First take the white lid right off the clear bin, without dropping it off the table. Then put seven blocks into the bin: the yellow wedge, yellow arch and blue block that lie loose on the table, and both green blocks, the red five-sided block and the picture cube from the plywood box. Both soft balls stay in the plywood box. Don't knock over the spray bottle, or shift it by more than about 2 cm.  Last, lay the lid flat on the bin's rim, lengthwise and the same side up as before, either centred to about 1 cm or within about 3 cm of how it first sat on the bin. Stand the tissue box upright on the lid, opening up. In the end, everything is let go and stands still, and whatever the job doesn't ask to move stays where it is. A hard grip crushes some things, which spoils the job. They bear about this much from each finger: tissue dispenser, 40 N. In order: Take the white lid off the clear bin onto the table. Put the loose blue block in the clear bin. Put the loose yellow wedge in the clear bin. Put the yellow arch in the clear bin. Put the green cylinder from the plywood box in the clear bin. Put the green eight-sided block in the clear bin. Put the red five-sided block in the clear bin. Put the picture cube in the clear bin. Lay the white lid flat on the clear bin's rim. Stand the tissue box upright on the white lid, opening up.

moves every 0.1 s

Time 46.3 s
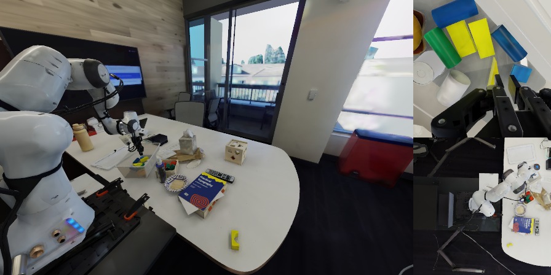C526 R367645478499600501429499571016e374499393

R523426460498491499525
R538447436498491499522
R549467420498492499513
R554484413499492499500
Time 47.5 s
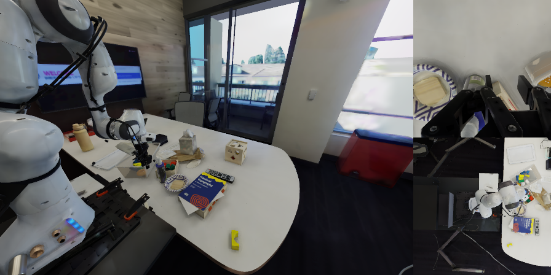C526 R407630412500600497416502554040e394466364

R551494433503491500500
R555496437504491500500
R558497440504491500500
R563499444504491500500
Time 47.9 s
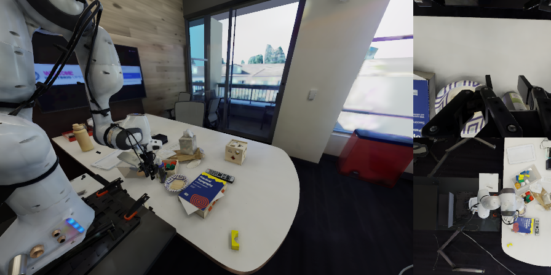C526 R423631389499600497412501548040e405463356

R566501447503491499500
R571504450503491499500
R575506453503491499500
R578510456503491499500
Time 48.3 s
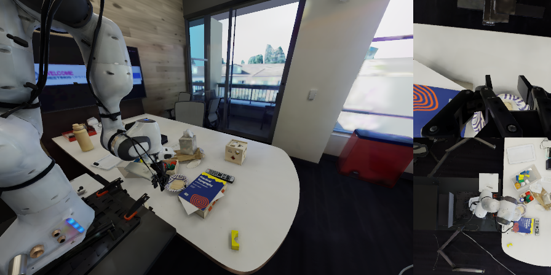C526 R441631370499600498409500541040e417464346

R584513459503491499500
R588518463502491499500
R590522466501491500500
R592524469501491500500
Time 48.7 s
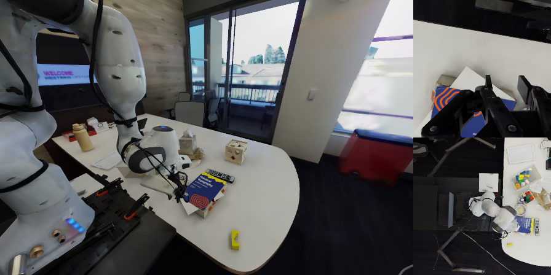C526 R464633355500600499406501535040e428467334

R593526471501491500500
R595527472501491500500
R596528472501491500500
R597528472501491500500
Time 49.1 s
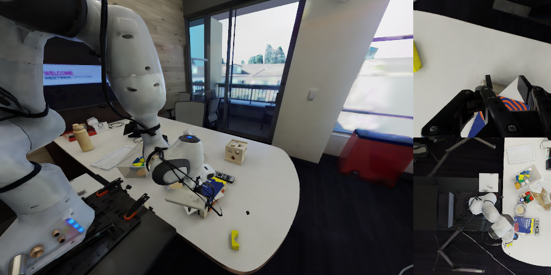C526 R488637344500600499404501528040e439474324

R598529471501491500500
R596528471501491500500
R593528471501492500500
R580526477501494500500
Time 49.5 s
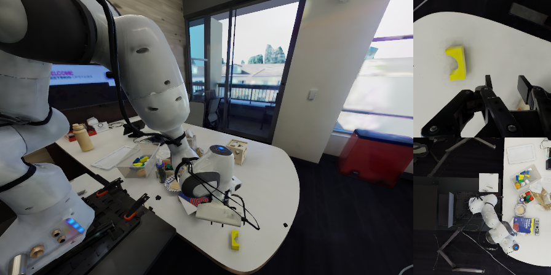C526 R511642334500600498402500520040e448484316

R567523482502495500500
R547519492502497500500
R532514498
R521510501
